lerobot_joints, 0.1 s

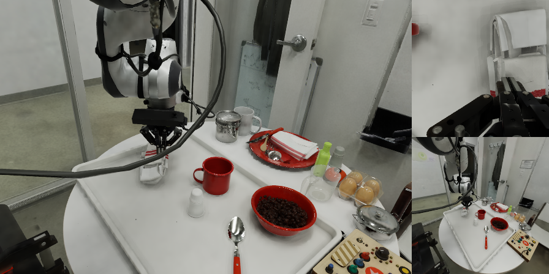R joints -5 58 29 -95 -40 140 5, 602 250 72, -2 -1 -100, -66 76 1, 0. Camera 140 -341 559, 65 58 -50, 69 -72 6
{"j1.pos": -4.7, "j2.pos": 58.0, "j3.pos": 29.3, "j4.pos": -94.9, "j5.pos": -40.3, "j6.pos": 140.2, "j7.pos": 5.0, "grip.pos": 0}

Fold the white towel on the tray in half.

{"j1.pos": -3.9, "j2.pos": 60.5, "j3.pos": 28.1, "j4.pos": -92.8, "j5.pos": -41.4, "j6.pos": 142.2, "j7.pos": 4.5, "grip.pos": 0}
